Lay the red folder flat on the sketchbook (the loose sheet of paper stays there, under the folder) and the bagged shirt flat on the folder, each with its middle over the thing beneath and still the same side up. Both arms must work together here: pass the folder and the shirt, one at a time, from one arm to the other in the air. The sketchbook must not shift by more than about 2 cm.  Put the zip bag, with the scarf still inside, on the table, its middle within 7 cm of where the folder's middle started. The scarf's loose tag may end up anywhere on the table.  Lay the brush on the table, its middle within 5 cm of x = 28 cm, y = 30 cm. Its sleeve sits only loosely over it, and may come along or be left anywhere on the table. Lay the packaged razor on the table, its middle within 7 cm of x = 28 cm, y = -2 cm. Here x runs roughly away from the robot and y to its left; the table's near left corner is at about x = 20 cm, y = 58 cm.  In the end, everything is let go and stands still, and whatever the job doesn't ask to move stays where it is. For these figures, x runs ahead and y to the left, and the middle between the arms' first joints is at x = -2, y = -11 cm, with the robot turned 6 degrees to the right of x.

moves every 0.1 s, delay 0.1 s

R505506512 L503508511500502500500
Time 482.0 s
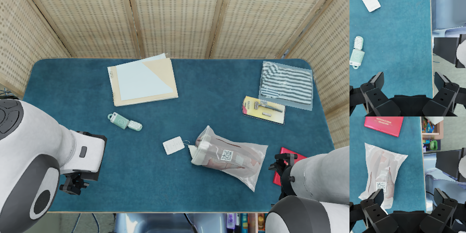C569 R565645257499600499491499400085e554559141 L442647269500600496491496400085e430559155

R511511523500501500500 L506515521500503500500
R519520539500502500495 L510526536500505500500
R522522545500502500495 L512530542501506500500
R522523548500502499493 L513531545501506500493
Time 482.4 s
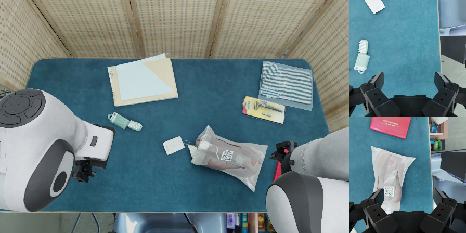C569 R570651268499600499488499401082e555555153 L445654279500600497485497401085e431555167

R521522547500502499500 L512530543501506500493
R521521547500502500494 L512529544501506500493
R522522546500502500500 L512529543501506500500
R522522547500502500494 L512530543500507500495
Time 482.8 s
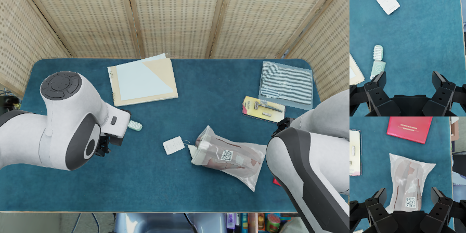C569 R579661287499600499485499401074e559552179 L450667297500600499476499403077e434552192

R520522547500502500500 L512530543500507500500
R520522547500502500494 L511531541501506500500
R521522547500502500500 L510532537501506500500
R521523547500502500493 L509534529500504500500
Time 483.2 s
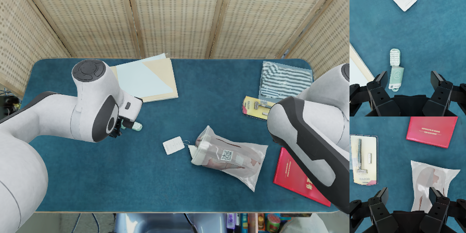C569 R587670306500600500482500402068e563556201 L455681314500600500467500406073e438556214

R521522547500502500500 L507535524
R521522547500502500494 L505537517
R521522547500502500500 L503538512
R519524545499502500494 L502530507
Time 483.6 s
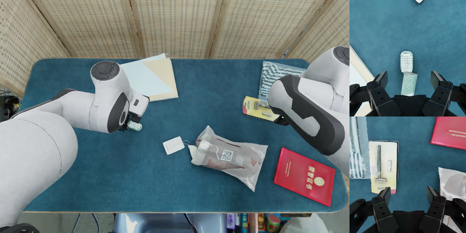C569 R596680325500600500478500402060e568566221 L457696322500600499465499406073e440562229

R518525542499502500500 L502521506
R515528535 L501507503
R513530529 L500502502
R508534520 L500500500
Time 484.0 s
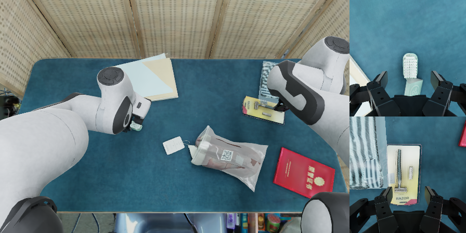C569 R603691341501600499476500403056e572580236 L458703324500600499465500406073e441566235

R506537515
R503530510
R503521507
R501507504
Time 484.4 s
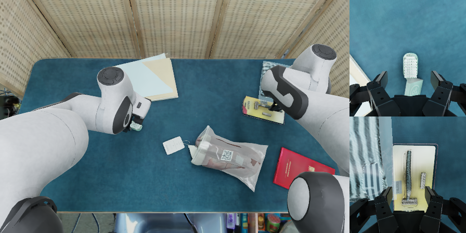C569 R606705346501600499476499403056e574590244 L458703324500600499465500406073e441566235

hold
hold
hold
hold
R499504499500501501478 L500503500501501500487
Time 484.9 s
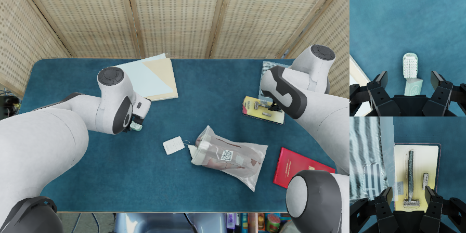C569 R606706347500600499476499403056e574592245 L458703324500600499465499406073e441566235

R498506499500501501478 L500506500501502500487
R499507498500501500482 L500507500500502500491
R499507499501501499491 L500507500
R499507499 L500506501500502500500
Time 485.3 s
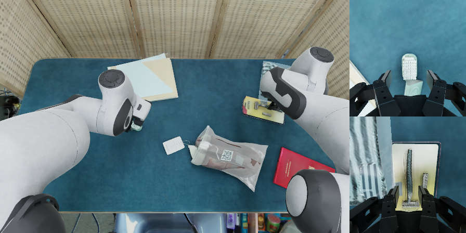C569 R606708347499600499475499403034e575592245 L458705323500600500463500407060e441567236

R499507499 L500507501
R499506499 L500508501
R499506499 L500507501501501500500
R499506499 L500506501
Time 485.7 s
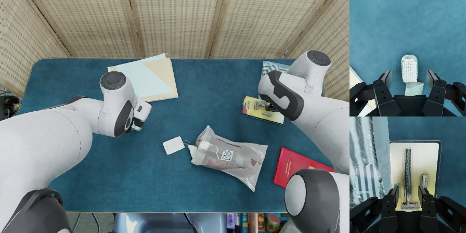C569 R605711346500600500475500403034e575593245 L458708323500600500461500408060e442568238

R499507499500501500500 L500506500500502500500
R499507499 L500507500
R499506499 L500507501500502499500
R500506500 L500507501
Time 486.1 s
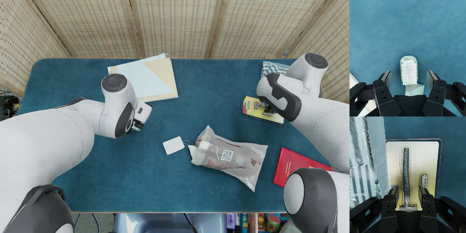C569 R605714345500600499474499403034e575594246 L458710323499600500459499409060e442569239

R500507500 L500507501
R500507501 L501506501
R500507501 L501507501
R500506501 L500507501
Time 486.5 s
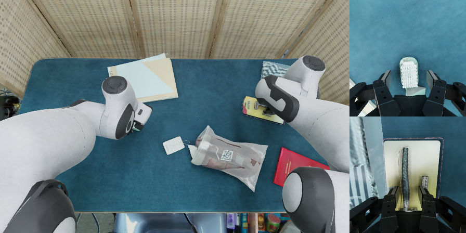C569 R605716345500600499474499403034e575595246 L458713323500600500458500409060e442570240

R499508500 L500507501
R500500500 L500500500
L500500500
hold
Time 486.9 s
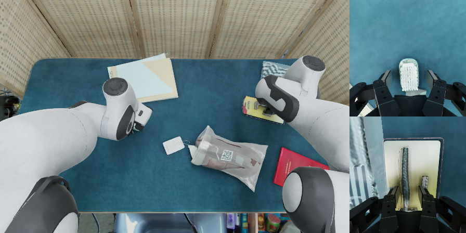C569 R605716345500600500474499403034e575595246 L458714323500600500458500409060e442571241

hold
R500499500500500500466 L500504501500500500490
R500498500500500500466 L500506501500500500490
R500498500500500500469 L500508501500500500493
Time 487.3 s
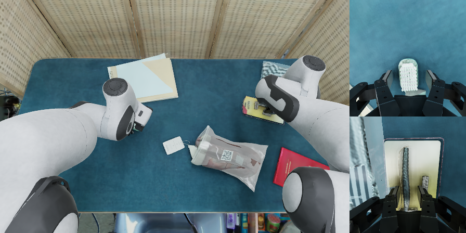C569 R605716345500600500474500403027e575595246 L458715323500600500458500409054e442571241

R500499499500500500478 L500506501500500500460
R500500499500500500488 L500504501500500500460
R500500499500500500492 L500502501500500500460
R500500500500500500492 L499502500500500500463
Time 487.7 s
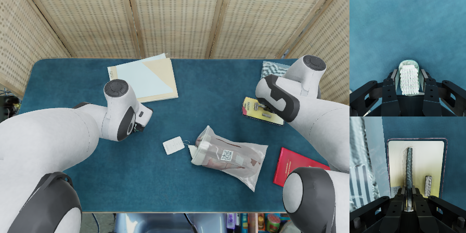C569 R605715345500600500474500403008e575595246 L458717323500600500458500409032e442572243

R500499500500500500492 L499503499500500500473
L499503499500500500479
L499503499500500500479
L499503499500500500479
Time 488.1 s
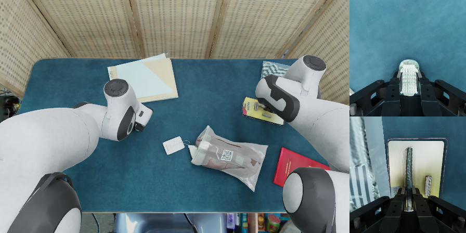C569 R605715345500600500474500403008e575594246 L458717323500600500458500409021e442572242

L499503499
L499503499
L499503499
L499503499
L499503499
L499503499
R498498493 L499494499
R496495487 L499484499
R495482484 L498470498
R496470486 L498462498
R498454492 L493468493499497500490
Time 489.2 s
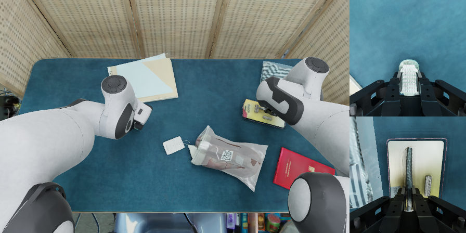C569 R603710341499600500474500403008e574588242 L458709323500600500458500409021e441569238

R500446497 L489477489500494500490
R497446498 L480487481500488500490
R494451496 L476491477500483500490
R477470485499502499492 L472496474500481500490
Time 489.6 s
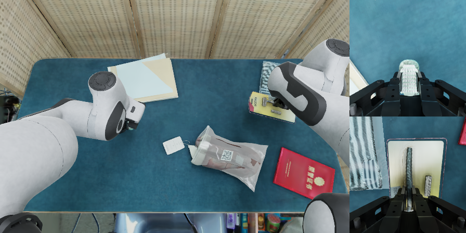C569 R602688339499600500474500403008e571577234 L452700317499600499472499404021e439562229

R463484476499504499492 L471497474501481500490
R448498467500504499492 L471498472501482500490
R445501466501504499492 L471497472501482499490
R446502464501505500492 L471498473501481499490
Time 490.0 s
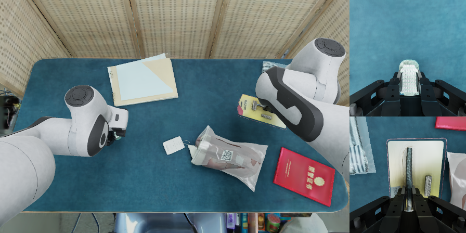C569 R585682329499600499469499405008e565567224 L439700306499600499500499400021e436558221

R446502465501505500492 L471498473501481500490
R446501466501504499492 L471498473500482500490
R445501465500504499492 L471497474500482500490
R445501466500505499492 L470497474501481500490
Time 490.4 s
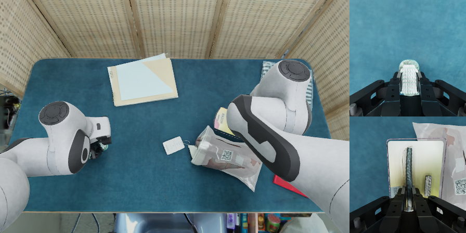C569 R561682313499600499463499407008e558560212 L427700294500600499529499404021e432555213

R446501466501505500492 L470498473501482501490
R446501466501505500492 L471498472500482501490
R445501465501505500492 L470498474500482500490
R445501466501505500492 L470498474501482500490
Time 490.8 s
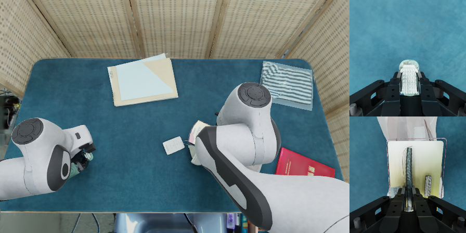C569 R538683298499600499457499410008e554555201 L414699283500600499555499416021e429553205

R444501467501505500492 L471498473501482501490
R445501466500505500492 L476504477500484501490
R444501467500505500492 L480509482500486500490
R446504468500505500492 L488522491501492500490
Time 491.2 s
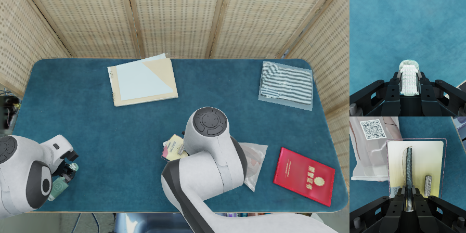C569 R514683283500600499451499413008e550554194 L403700272500600499574500433021e427553201

R448507469501504500492 L494531496
R454516472501504500492 L499533500
R458524475500504500492 L500529503
R465537480 L500517504
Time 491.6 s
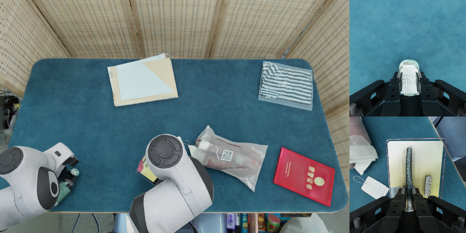C569 R493687270500600500446500416008e546554193 L400712270500600500577500437021e425556213

R469542484501502500492 L500511502
R473545486 L499503501500500500534
R474543487501502500492 L500500501500500500534
R485533494 L500499502500501500533
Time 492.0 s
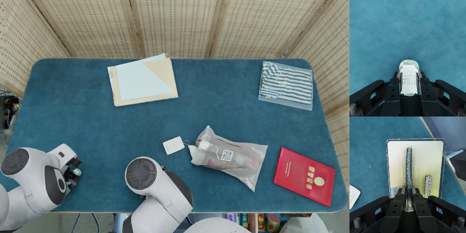C569 R481705261500600499444500417008e539559205 L400717270500600500577500437026e425558220

R495523502 L500499501500500500525
R501513505 L499490503500500500516
R499509502 L500482504500500500507
R497505500500500501528 L501469507
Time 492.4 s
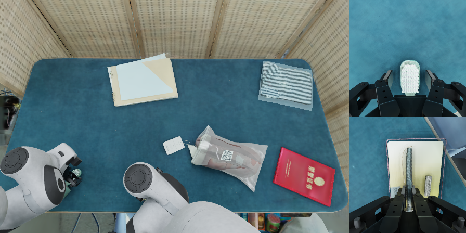C569 R479714260500600500443500418008e534564212 L400715271499600500577500436055e426557217

R499502502500500501528 L501465506
R500500502500500500527 L500463506
R499500500500500500518 L500464507
R499500500500500500509 L500473506
